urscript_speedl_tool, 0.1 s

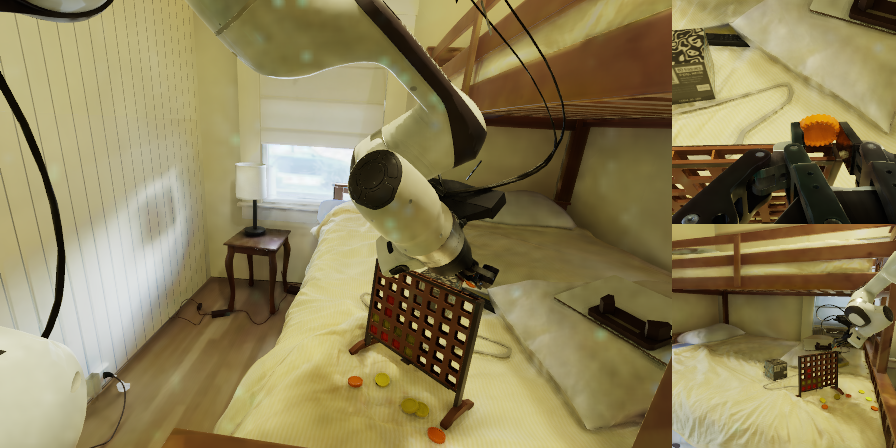R 261 262 537, 62 60 50, 64 -2 -77, 30. Camera 641, 2 30 95, 100 -5 0

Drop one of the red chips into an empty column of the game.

speedl(in_tool([-0.003, 0.001, -0.002, 0.00, 0.00, 0.00]), a=5)
rq_move(254)
